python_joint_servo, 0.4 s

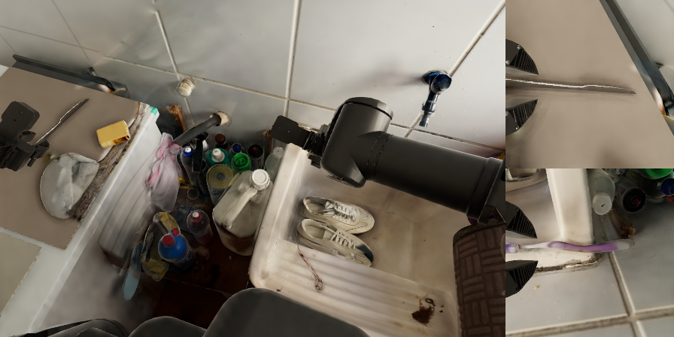R joints 67 -168 -65 -92 -82 57 -8, 571 11 41, 56 11 -82, 83 -14 55, 24. L joints 72 63 75 -112 37 51 -19, 346 703 41, 57 34 -75, -15 -86 -49, 28. Camera 106 32 751, 43 15 -89, 32 -95 0
right.servo_j([1.175, -2.939, -1.137, -1.602, -1.439, 0.987, -0.145])
right.gripper.move(0.024)
left.servo_j([1.248, 1.107, 1.306, -1.949, 0.644, 0.886, -0.329])
left.gripper.move(0.028)

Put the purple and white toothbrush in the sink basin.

right.servo_j([1.253, -2.954, -1.163, -1.548, -1.367, 0.998, -0.132])
right.gripper.move(0.023)
left.servo_j([1.250, 1.098, 1.451, -2.068, 0.650, 1.044, -0.390])
